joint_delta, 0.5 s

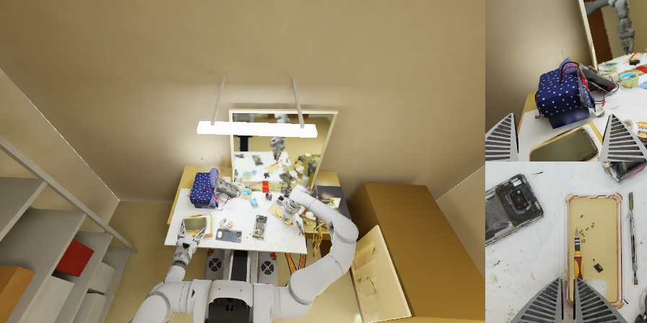R joints 1 -57 -99 -97 52 -68 34, 510 -278 43, 5 8 -100, 80 -61 -1, 15. L joints 164 36 -21 -167 -20 22 25, 370 251 226, 94 -2 -34, -13 -95 -29, 119. Camera -96 -50 1313, 65 4 -76, 5 -100 -1

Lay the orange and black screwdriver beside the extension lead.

R520496475511474528534502
